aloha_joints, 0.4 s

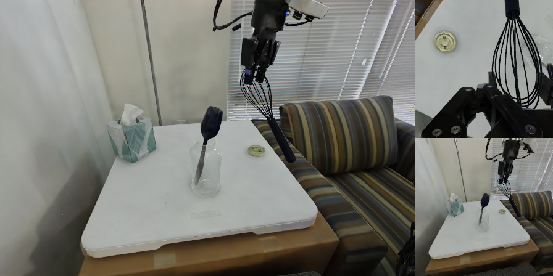R joints -31 18 36 -113 -6 133 0, 626 46 305, 8 10 -99, -12 99 9, 52. Camera 315 476 434, 66 -57 -50, -66 -75 -2
[-0.545, 0.316, 0.624, -1.973, -0.112, 2.330, -0.004, 0.59]

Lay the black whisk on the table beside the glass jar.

[-0.467, 0.403, 0.553, -1.956, -0.210, 2.353, 0.178, 0.14]
